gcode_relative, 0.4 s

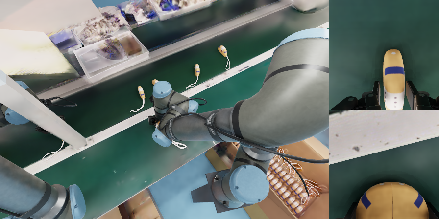R 382 -155 4, -1 0 -100, 9 -100 0, 84. L 440 404 6, -23 -8 -97, 32 -95 0, 40. Camera 0 -92 822, 50 -10 -86, -19 -98 0

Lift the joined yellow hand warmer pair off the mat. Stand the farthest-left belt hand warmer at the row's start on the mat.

T1 G91 G1 X0.1 Y-0.3 Z-0.4 A0.0 B0.0 C0.2 S44.1
T2 G91 G1 X0.0 Y0.0 Z0.0 A0.0 B0.0 C0.0 S0.3
